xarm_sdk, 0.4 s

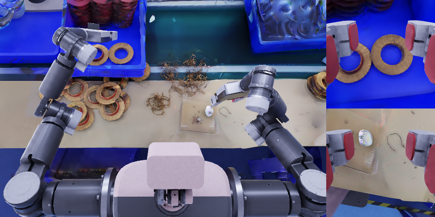R 416 -247 171, 20 4 -98, 17 -98 0, 78. L 720 290 242, 62 -11 -78, -17 -99 0, 73. Camera -12 22 1194, 36 0 -93, 0 -100 0
right.set_servo_cartesian([415.7, -246.9, 171.3, -179.9, -11.7, 10.0])
right.set_gripper_position(625)
left.set_servo_cartesian([720.2, 290.1, 242.3, 179.9, -38.9, -9.6])
left.set_gripper_position(586)

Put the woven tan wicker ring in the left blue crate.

right.set_servo_cartesian([415.8, -247.1, 171.3, -179.9, -11.7, 10.0])
right.set_gripper_position(624)
left.set_servo_cartesian([720.3, 290.0, 242.4, 179.8, -39.0, -9.6])
left.set_gripper_position(559)
